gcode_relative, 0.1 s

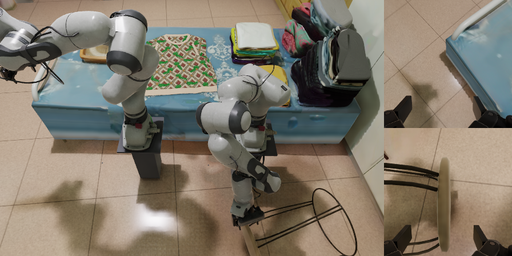R -472 -278 -161, -39 -22 -90, -27 96 -12, 88. L 8 763 372, 18 26 -95, 81 -59 0, 88. Camera -839 0 1162, 59 1 -81, 2 -100 0

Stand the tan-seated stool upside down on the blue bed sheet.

T1 G91 G1 X-4.1 Y-3.6 Z-9.9
